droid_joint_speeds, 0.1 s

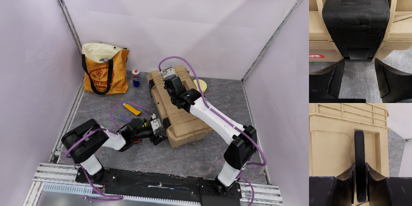R joints 43 102 95 -36 36 -5, 400 -63 246, 82 0 -57, 31 -84 44, 18. L joints -43 93 23 55 24 6, 238 -10 100, 37 -90 -22, -92 -38 1, 62. Camera -144 30 953, 55 3 -84, 9 -100 3

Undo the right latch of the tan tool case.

[0.00, 0.00, 0.00, 0.00, 0.00, 0.00, 0.96, 0.00, 0.00, 0.00, 0.00, 0.00, 0.00, 0.25]
